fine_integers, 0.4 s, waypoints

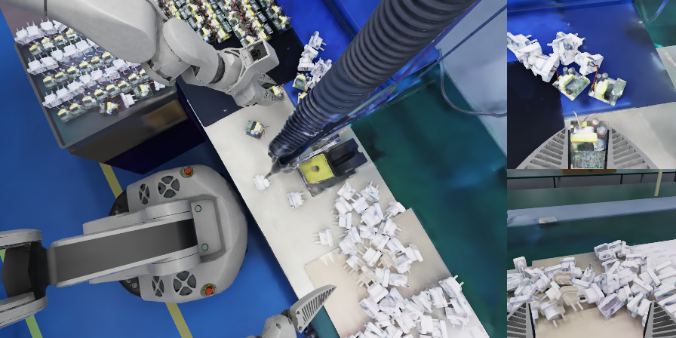R 511 -228 133, 90 -1 -44, -1 -100 0, 119. L 503 320 67, 56 8 -82, 13 -99 0, 37. Base. Camera 387 35 710, 3 15 -99, 98 -21 0
51110,-22773,13271,26630,-113,16534,11868,50295,32013,6655,-29547,-1868,-9169,3749,0,0,0

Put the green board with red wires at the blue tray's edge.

51095,-22778,13267,26626,-114,16539,11868,52104,32326,4322,-29599,-1712,-9123,2660,0,-4,-1
